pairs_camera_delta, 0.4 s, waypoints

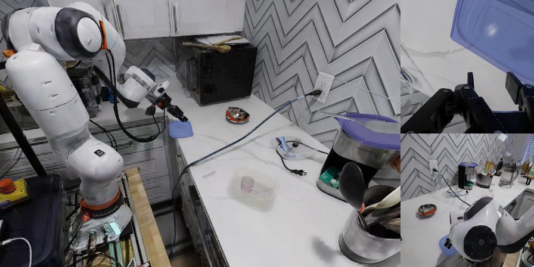R -83 -71 1012, 71 62 33, -38 -6 92, 44. Camera 577, -1 -82 -57

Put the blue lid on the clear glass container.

position x=-40 y=-3 z=-10 rotation rx=-13.9 ry=-0.2 rz=-17.6 grip=-7
